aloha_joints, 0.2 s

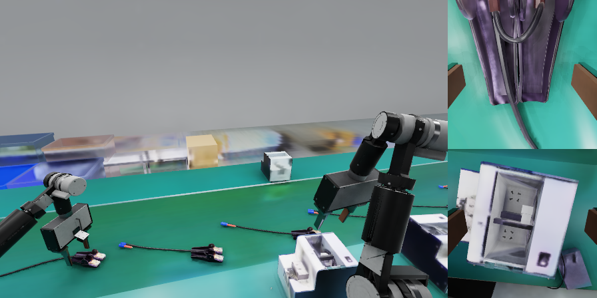R joints 166 -107 -77 -91 -29 147 -34, 596 -281 244, 27 8 -96, 30 -95 0, 74. L joints -141 -71 119 -74 -37 113 77, 708 533 28, 0 0 -100, -99 17 0, 70. Torso joints 496. Base. Camera 117 -1 626, 94 1 -34, 0 -100 -2
[-2.457, -1.243, 2.083, -1.287, -0.650, 1.970, 1.345, 0.95, 2.890, -1.869, -1.342, -1.596, -0.499, 2.563, -0.587, 1.00, 0.496, 0.000, 0.000, 0.000]

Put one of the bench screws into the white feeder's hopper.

[-2.505, -1.243, 2.074, -1.311, -0.673, 2.041, 1.327, 0.94, 2.890, -1.869, -1.342, -1.596, -0.499, 2.563, -0.587, 1.00, 0.496, 0.000, 0.000, 0.000]
